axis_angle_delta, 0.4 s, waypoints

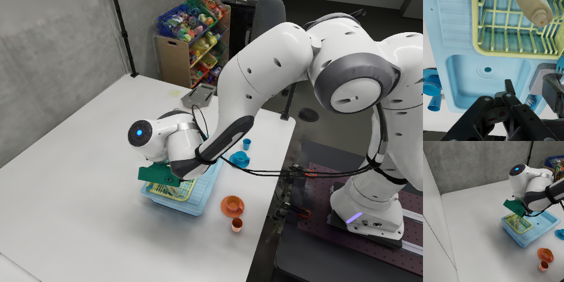R 633 99 205, 6 -46 -89, 99 17 -2, 40. Camera 295 543 907, 27 -62 -74, -92 -40 0

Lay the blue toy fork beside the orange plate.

position: 8.8 -1.9 -5.0; rotation: -0.48 -0.17 -0.86 6.0; gripper: 4.0
